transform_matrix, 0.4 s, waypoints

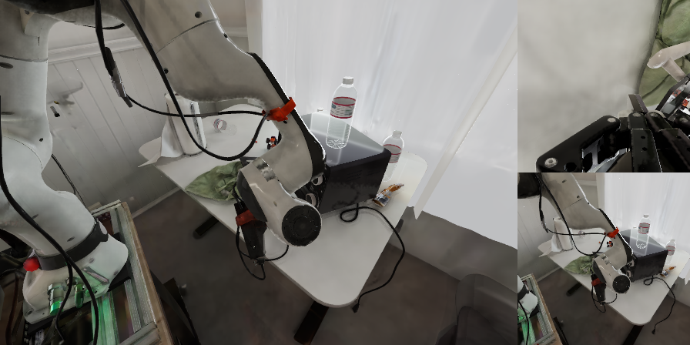R 468 -120 55, 29 69 -66, 14 65 75, 0. Camera 200 -502 567, 42 66 -62, 81 -58 -7
matrix: -0.946 0.143 0.291 0.468 0.312 0.650 0.693 -0.120 -0.090 0.746 -0.659 0.055; gripper: 0.000

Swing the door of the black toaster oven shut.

matrix: -0.924 0.059 0.377 0.494 0.303 0.713 0.632 -0.114 -0.232 0.699 -0.677 0.110
